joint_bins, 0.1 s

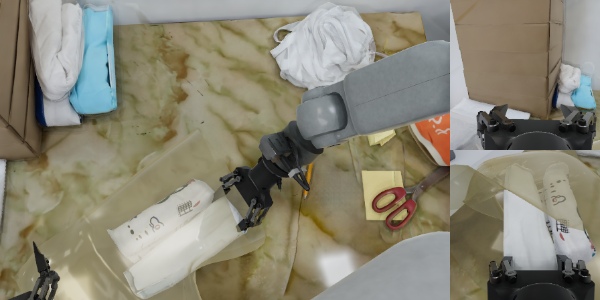R joints 33 33 -118 100 52 11 -27, 327 -127 36, -5 68 -73, 100 1 -6, 67. L joints 97 -74 -34 -130 -10 18 1, 420 214 206, 96 -14 -25, -15 -99 -2, 89. Camera 119 -5 1056, 30 -18 -94, -52 -85 0

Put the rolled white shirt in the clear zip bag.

128 128 128 129 128 127 129 229 128 128 128 128 128 128 128 255
